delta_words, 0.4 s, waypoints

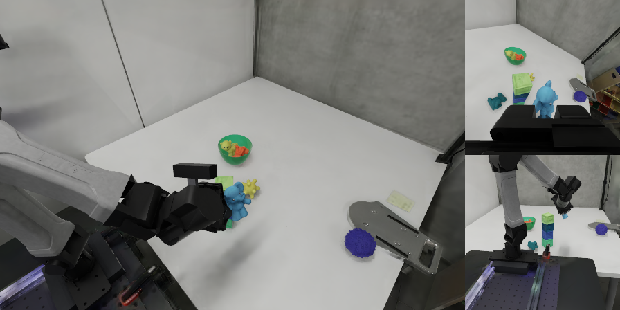R -12 487 304, 50 49 71, 86 -34 -37, 6. Camera 731, 0 69 73, 100 0 0

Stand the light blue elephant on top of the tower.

R left 26 up 39 away 57 tipaway 21 tipleft 9 close 6
